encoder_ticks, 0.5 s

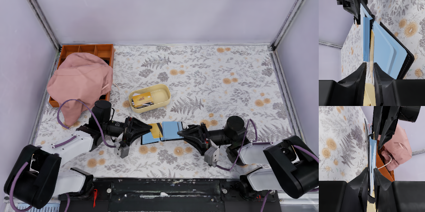R joints 26 78 8 64 -72 -68, 170 -56 146, -13 99 -2, 43 8 90, 8. L joints -22 72 22 17 74 90, 198 66 139, -14 -98 -17, -49 22 -84, 11. Camera -173 8 964, 50 2 -87, 1 -100 -2
2343,2931,2143,2778,1229,1270,8,1798,2865,2302,2238,2891,3068,11

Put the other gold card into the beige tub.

2345,2925,2144,2773,1215,1259,0,1787,2876,2317,2210,2911,3082,8
